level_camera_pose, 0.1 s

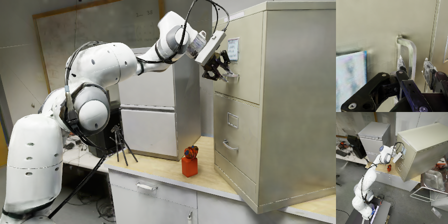R 240 95 904, 72 67 19, -65 74 -17, 28. Camera 627, -2 25 97, 100 6 0
R560524476572567519435574483028

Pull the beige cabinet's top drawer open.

R560524476572567519435574483025
